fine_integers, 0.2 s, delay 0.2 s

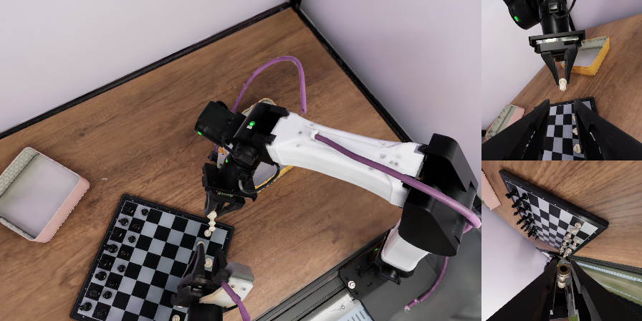R 278 -30 133, -21 63 -75, -53 -72 -45, 18. L 207 14 165, 80 -49 -35, -60 -61 -51, 33. Camera 152 -9 750, 29 -19 -94, -52 -86 2
27762,-3018,13297,-24082,6069,5124,1770,20653,1441,16460,-21727,13725,-17792,3334

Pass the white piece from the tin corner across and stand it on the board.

27290,-2232,15173,-23375,6211,5155,1222,20935,1143,17839,-21540,12719,-18700,3298
